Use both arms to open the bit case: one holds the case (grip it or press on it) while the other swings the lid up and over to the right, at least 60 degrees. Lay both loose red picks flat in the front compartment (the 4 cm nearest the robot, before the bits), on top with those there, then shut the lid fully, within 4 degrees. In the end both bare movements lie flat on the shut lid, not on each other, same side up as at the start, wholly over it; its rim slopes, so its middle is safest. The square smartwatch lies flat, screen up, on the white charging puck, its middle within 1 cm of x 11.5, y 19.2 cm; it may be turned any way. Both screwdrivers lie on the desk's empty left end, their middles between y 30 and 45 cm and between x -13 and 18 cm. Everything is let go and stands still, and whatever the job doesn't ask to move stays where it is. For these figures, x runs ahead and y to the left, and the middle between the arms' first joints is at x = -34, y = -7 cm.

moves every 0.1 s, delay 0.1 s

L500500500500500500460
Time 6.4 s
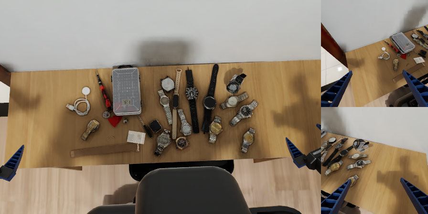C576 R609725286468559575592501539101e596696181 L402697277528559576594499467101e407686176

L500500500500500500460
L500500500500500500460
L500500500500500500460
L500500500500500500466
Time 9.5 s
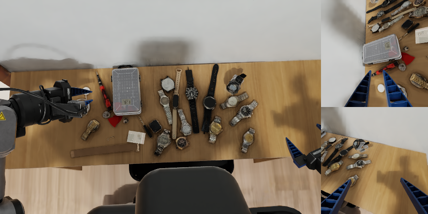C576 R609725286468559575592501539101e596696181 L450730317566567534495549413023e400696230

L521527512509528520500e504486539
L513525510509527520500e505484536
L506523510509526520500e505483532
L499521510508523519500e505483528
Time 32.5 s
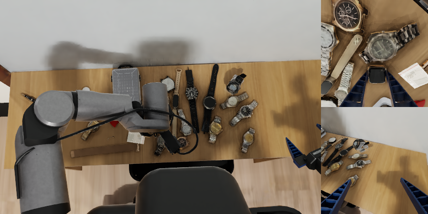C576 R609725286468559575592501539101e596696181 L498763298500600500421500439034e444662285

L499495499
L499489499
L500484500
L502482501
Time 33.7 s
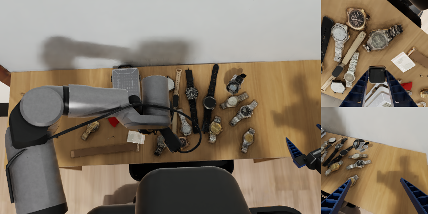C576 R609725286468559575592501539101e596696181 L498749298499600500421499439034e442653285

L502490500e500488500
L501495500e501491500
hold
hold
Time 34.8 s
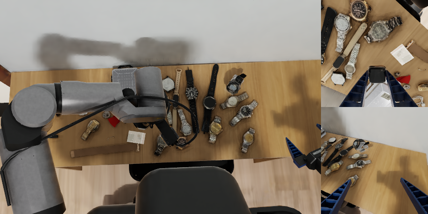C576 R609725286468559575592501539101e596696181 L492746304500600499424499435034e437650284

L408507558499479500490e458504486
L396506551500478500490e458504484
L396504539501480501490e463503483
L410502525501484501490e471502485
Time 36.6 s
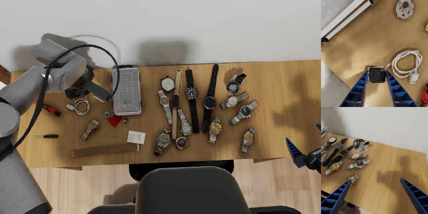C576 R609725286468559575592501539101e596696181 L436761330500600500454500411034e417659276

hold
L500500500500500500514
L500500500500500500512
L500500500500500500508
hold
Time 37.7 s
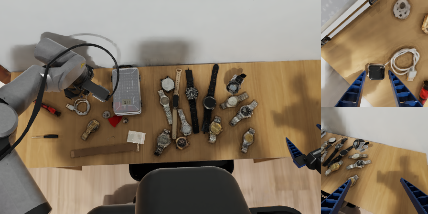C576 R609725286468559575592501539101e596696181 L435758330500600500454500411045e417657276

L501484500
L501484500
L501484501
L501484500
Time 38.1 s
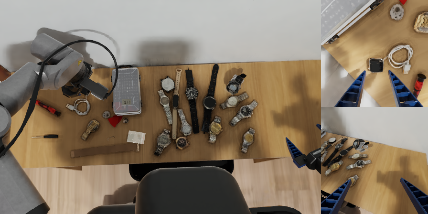C576 R609725286468559575592501539101e596696181 L435752330500600500454500411045e415653275

L501483500
L501484500
L501484501
L501484500
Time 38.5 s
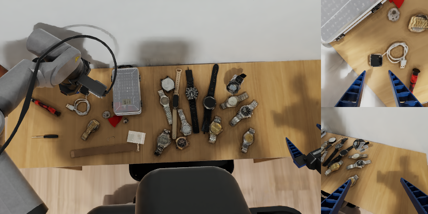C576 R609725286468559575592501539101e596696181 L435746330500600500454500411045e414650274

L501484500
L501484500
L501484500
L501484501
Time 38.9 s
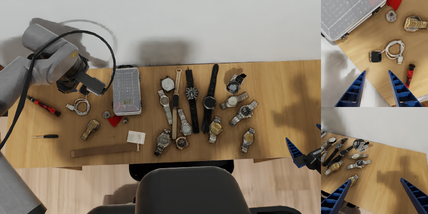C576 R609725286468559575592501539101e596696181 L435740330500600500454500411045e414647274

L501484500
L501484500
L501484500
L501484500
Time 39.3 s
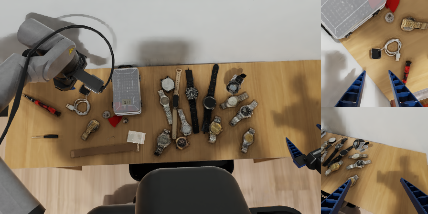C576 R609725286468559575592501539101e596696181 L435735330500600500454500411045e413644273

L501490500e503491500
L501496500e503494501
hold
hold
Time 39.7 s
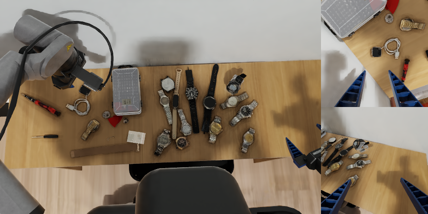C576 R609725286468559575592501539101e596696181 L435731330500600500454500411045e413641273

hold
L503503498499501499500e500501501
L511510494499501495500e498506500
L521519488498500490500e494511498
L530525481497499485500e489517495
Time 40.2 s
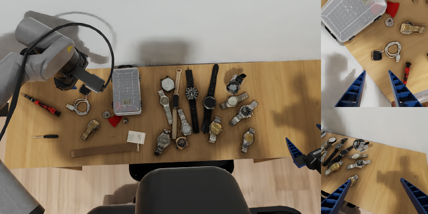C576 R609725286468559575592501539101e596696181 L439734329505600499453502412045e412643272

L538529477496498481500e486522493
L545529473496497477500e484526490
L549526471497494475500e481528486
L550520470497491474500e479529481
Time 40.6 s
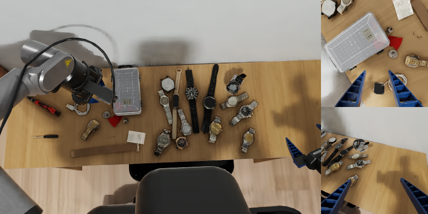C576 R609725286468559575592501539101e596696181 L456745320534594496458512410045e407652269

L548513472497488473500e479529477
L543506477497484473500e479528473
L534500482497481474500e479526469
L524496487498478476500e479523466
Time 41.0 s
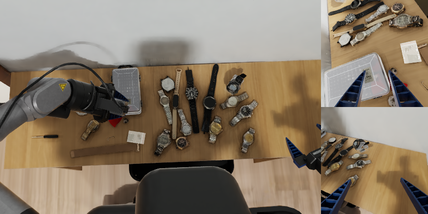C576 R609725286468559575592501539101e596696181 L475749310567574504482521404045e399663259

L513494493497475480500e480519463
L501495496496473483500e482516462
L491496499496472486500e484512462
L482501498494473490500e486508462
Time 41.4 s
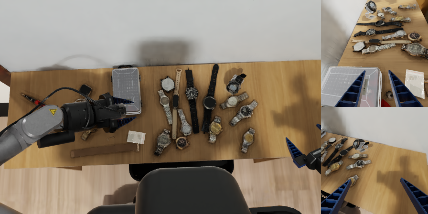C576 R609725286468559575592501539101e596696181 L480746309579554529523518404045e392670245

L476504496493474493500e489505464
L472507494493475496500e490501467
L470510491493478498500e492498470
L471511490493481500500e494497474
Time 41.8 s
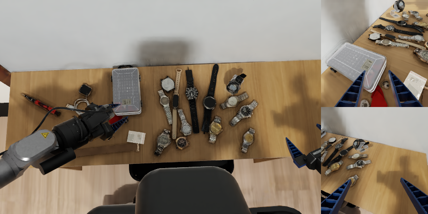C576 R609725286468559575592501539101e596696181 L470748308569551552558506418045e387672231

L473511489493484501500e495496479
L478509488494487501500e497497481
L483507490495490500500e498498485
L490504494497495500500e499498492
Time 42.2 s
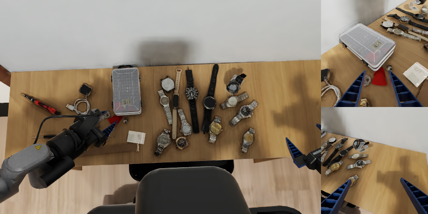C576 R609725286468559575592501539101e596696181 L461752303556556561574500432045e386671224

L495502498e499499498
hold
hold
hold
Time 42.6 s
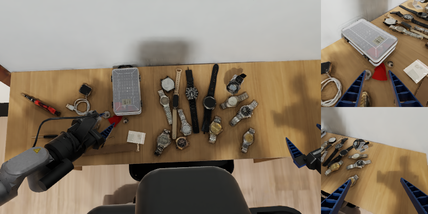C576 R609725286468559575592501539101e596696181 L459753302554557562575499434045e385670222

hold
R498501502e500501501
R493504506501498501500e500505505
R484508513502495502500e500510511
R475513520503492502500e500515518
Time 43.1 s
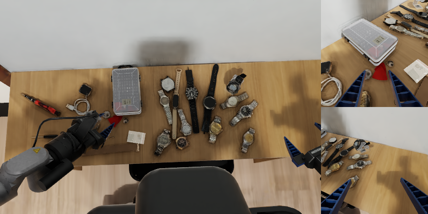C576 R607726288466558574591501541101e596698182 L459753302554557562575499434045e385670222

R466515526503489503500e499518524
R456516532504486503500e499521531
R445516537505484503500e497523536
R434515539506481502500e495523541
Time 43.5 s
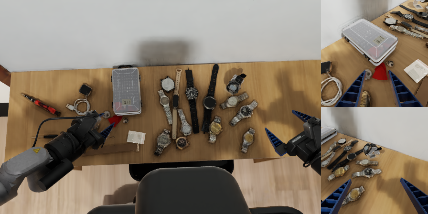C576 R593733298453554570583501555101e596705192 L459753302554557562575499434045e385670222

R424512540507478501500e493522547
R415507540509475500500e491520552
R407503537510472498500e489517557
R401500531511470496500e486513560
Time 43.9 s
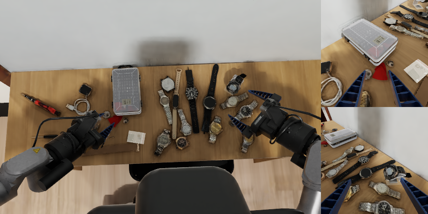C576 R562738313433547557562493579101e593713211 L459753302554557562575499434045e385670222

R398496524513469493500e484508561
R397494516514467491500e481502562
R400493508516466489500e479496563
R406493501518466486500e477491562
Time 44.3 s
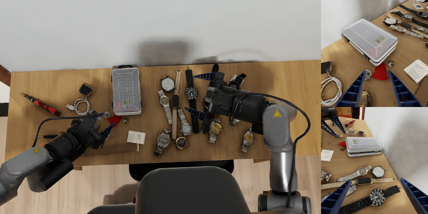C576 R523738321418548532520472594101e586715235 L459753302554557562575499434045e385670222

R415496494519466483500e476485559
R425498491521466482500e475480556
R437502490522467480500e474476552
R449505491522469479500e474473547
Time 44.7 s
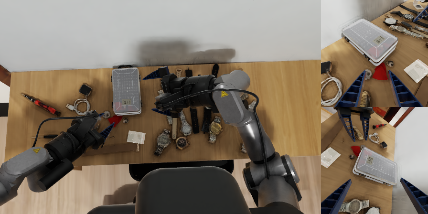C576 R491738319422563509468448579101e577709257 L459753302554557562575499434045e385670222

R461506494523471478500e474470542
R472507499523473478500e476469537
R481507504522475478500e477469532
R490506509521478479500e478470526
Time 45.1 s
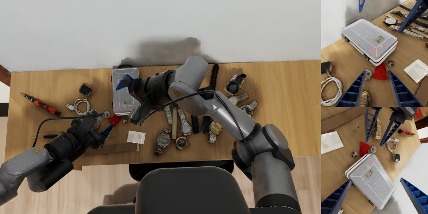C576 R477741317443582505426446540101e567698273 L459753302554557562575499434045e385670222

R495504513520481481500e481472521
R500502516518484482500e484474517
R502499516516487485500e486478513
R503498515513490488500e489482510
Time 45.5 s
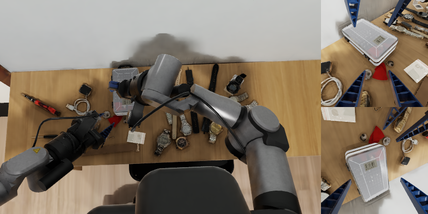C576 R476743323463592516408462505101e560688281 L459753302554557562575499434045e385670222

R503498511509493491500e492486507
R501498507505496494500e494491504
R500499503502498498500e496496502
hold
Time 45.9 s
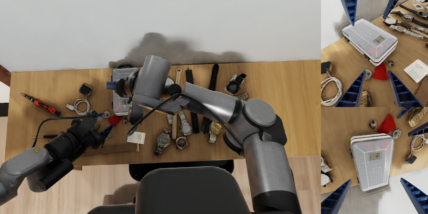C576 R476742327471593524404472494101e557683283 L459753302554557562575499434045e385670222

hold
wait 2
R499506500500500495500 L503503504
R497511501501500491500 L506507507
R494513501501500489500 L509509508
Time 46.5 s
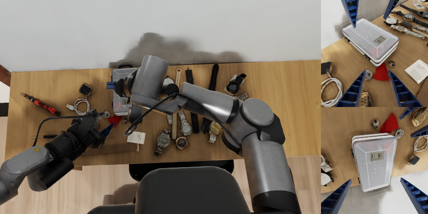C576 R477744327475594524403476493101e555682284 L459753304554557562575500434045e386671223

R495511502501500491500e475480504 L509509507
R495511502501500491500e475478504 L509509508
R498510506502500489500 L509509508
R495512503501500489500 L509509508
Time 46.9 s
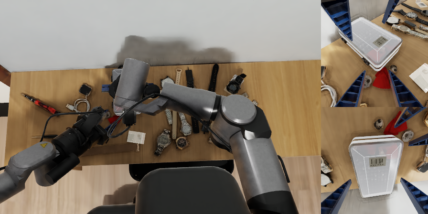C576 R475749327488596525401490493101e544676284 L462757307554557562575500434045e387675227

R495511501501500491500 L508509507
R497508501501500495500e480489496 L507507505
R499506503e491489500 L506506504
R502502506502500499484 L504504502
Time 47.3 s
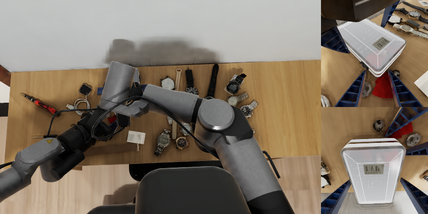C576 R473754327497597525400499493101e534673282 L464760310554557562575500434045e389678230

R501500502501500499484 L502502500
R499500500500500500490
R500500500500500500492
R500500500500500500492
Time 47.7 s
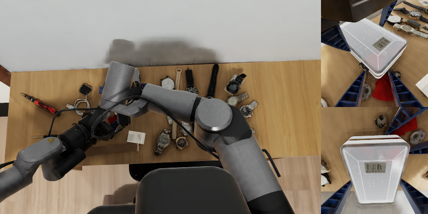C576 R474754328498597526400500493093e533672282 L465760310554557562575500434045e390679230

R500499500500500500492
L501500499500499500474
L501500500500499500474
L502499500500500500484
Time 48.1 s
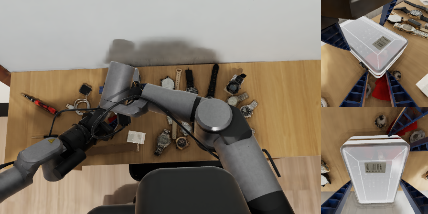C576 R474754329498597526400500493093e533672282 L465761310553557562576500435029e390679230

R498500499 L500499501501500500495
R498500499
R498500499
R499497499499499509490 L500499501500500500507
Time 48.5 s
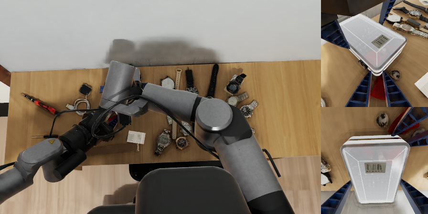C576 R474754329499597526400500494093e535672282 L465761309554557562576500435021e390680230

R500493499499499517490
R502493498498500521490
R502493498498500521490
R503494499498500521490e551509501
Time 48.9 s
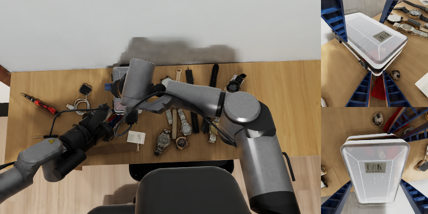C576 R475751329478594525403479493093e551675286 L465761310553557562576500435021e390679230

R504494499498500521490e548511497
R505494499499500521490
R505494499499500521490
R506495499498500520490
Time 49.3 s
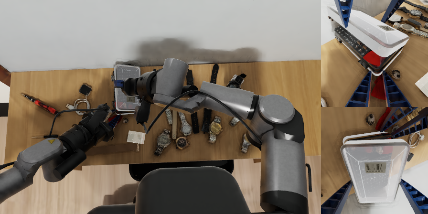C576 R477748329451584523413451494093e570679284 L465761310553557562576500435021e390679230

R506495499498500519490
R504498498499500512490
R504499498499501511490
R504498498499500514490
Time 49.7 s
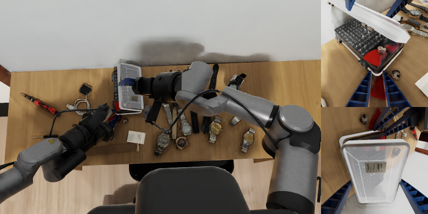C576 R478746329433572521426433495093e581685279 L465761310553558562576500435021e390679230

R505498498499500513490
R504499499498501511490 L501499501
R504500499498501511490 L501499501
R505500499498501511490 L501499501
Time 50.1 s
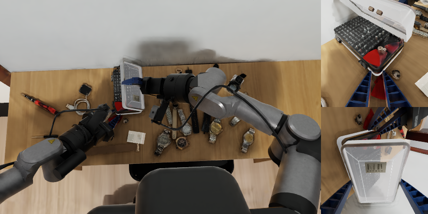C576 R480745329422559521439421495093e586689274 L465761309553558562576500435021e390679230

R504501498498501510490 L501499501
R503502498498500508490 L501499501
R503502498498500508490
R503502498499500508490
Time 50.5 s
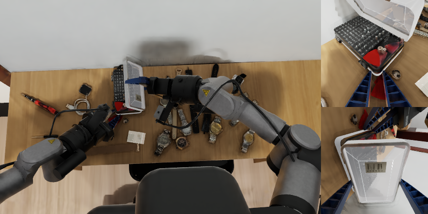C576 R482744330415548520450413496093e587695269 L465761310553558562576500435021e390679230

R503502498499500507490
R503502498498500507490
R502502498498500505490
R502502498498500506490
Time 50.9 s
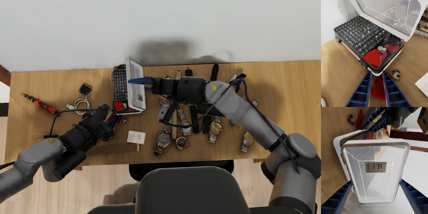C576 R483744330410539520459409496093e586700264 L465761310553558562576500435021e390679230

R502502498499500507490
R503502498499500507490
R503502498499500507490
R503502498498500507490
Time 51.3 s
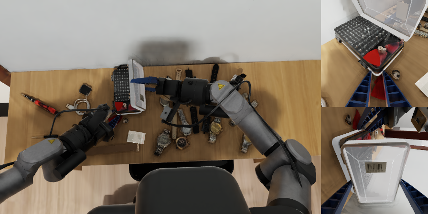C576 R484744330407531520468405497093e584704261 L465761310553558562576500435021e390679230

R502502498498500506490
R500502498499500503490
R499502498
R499502498
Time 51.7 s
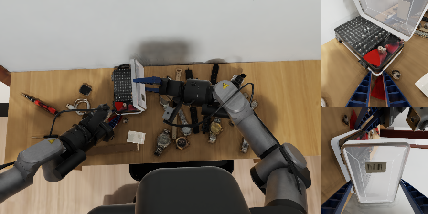C576 R485743330405525520474403498093e582706260 L465761310553558562576500435021e390679230

R499502498
R499502498
R499502498
R499502498
R499502498
R499502498
R499502498
R499502498
R499502498
R499502498
R499501499 L501499501500500500519
R500500500 L501499501500500500519
L498496497500500500512
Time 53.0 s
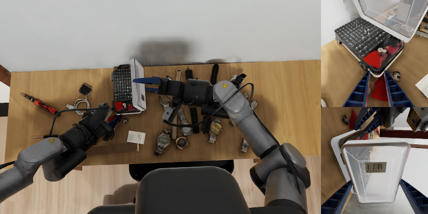C576 R485744330405525520475403498093e581706260 L465760310554557562576500435033e389679230

R502501501 L496494494
R502501501 L494492495
L495492496
L495493496
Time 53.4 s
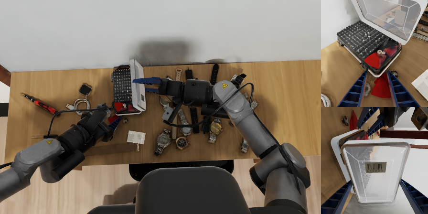C576 R485744330405525519475403498093e581706260 L465758309554557562576500435039e388677229

L496494497
L496495497
L496496497
L496496497
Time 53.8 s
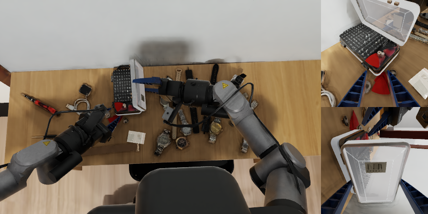C576 R485744330405525519475403498093e581706260 L464755308554557562576500435039e387674228

L496496497
L496497497
L497498498
L497498498
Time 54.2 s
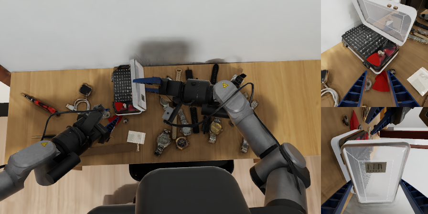C576 R485744330405525519474403498093e581706260 L463753307554557562576500435039e387672227

L497497498
L497497498
L498497497
L498498497
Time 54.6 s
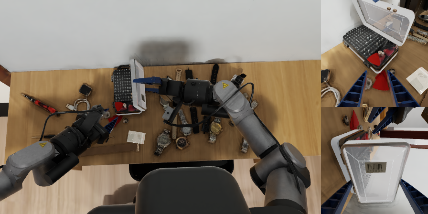C576 R485744330405525519474403498093e581706260 L462752307554557562576500435039e386671227

L497498498
L496498498
L497497498
L498498497
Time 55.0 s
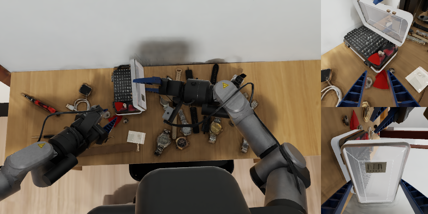C576 R485744330405525519474403498093e581706260 L462751306554557562576500435039e386670226

L498498498
L498499498500500500468
L498500499500500500468
L499501499500500501480
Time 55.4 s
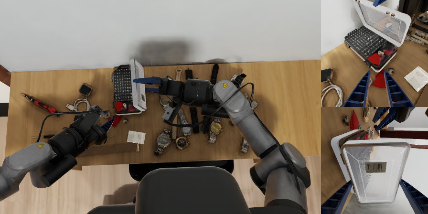C576 R485744330405525519474403498093e581706260 L461750306554557562576500435018e386669226

hold
hold
L499501499
hold
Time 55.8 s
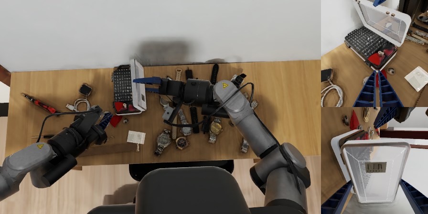C576 R485744330405525519474403498093e581706260 L461750306553557562576500435004e386669226

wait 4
L501499500500501500500e500499500
L504496501503504501500e500499501
L509492502507508503500e500500502
L513489501511513505500e500500503
L518486500514517507500e501500504
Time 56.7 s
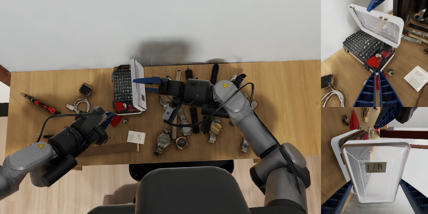C576 R485744330405525519474403498093e581706260 L464748306557555562570508429004e386669226

L521485499516520509500e501500505
L524483496519523510500e501500506
L526483493521526511500e501501506
L526485491524528513500e501500507
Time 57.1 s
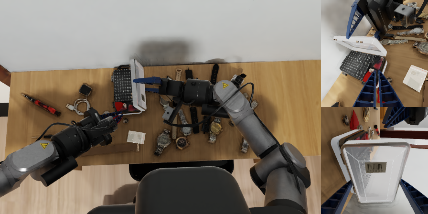C576 R485744330405525519474403498093e581706260 L472742305568549555543535417004e386668228

L525488488526530515500e502500508
L523492484526531516500e502500508
L519495483527532517500e502500508
L515500483528533519500e502500508
